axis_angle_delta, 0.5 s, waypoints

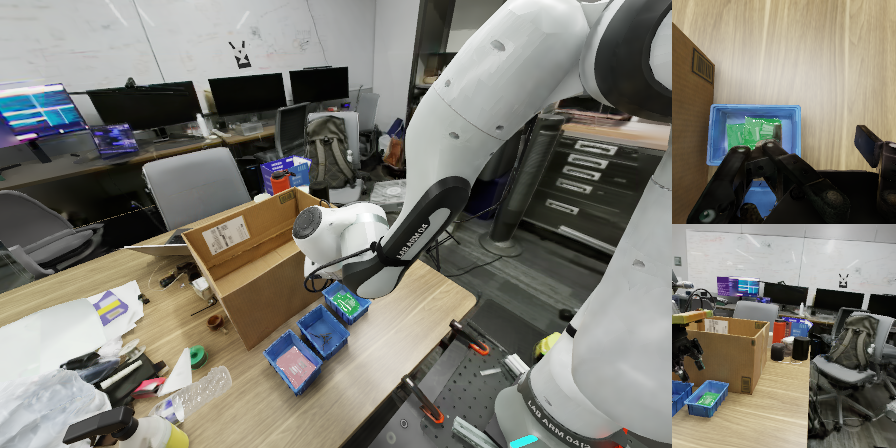R 434 71 172, 2 -45 -89, -100 -5 1, 67. Camera 99 395 738, 65 -47 -59, -62 -79 -5

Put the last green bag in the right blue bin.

done
